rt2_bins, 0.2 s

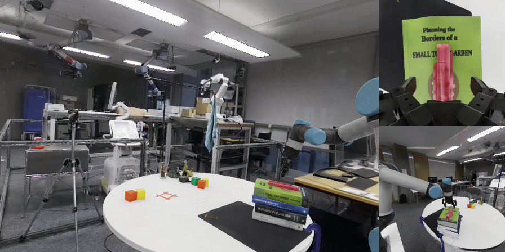R 585 -228 239, 22 10 -97, 40 -92 0, 85. Camera 74 917 530, 74 -67 -6, -66 -75 7

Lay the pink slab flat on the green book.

0 127 128 138 128 128 128 1
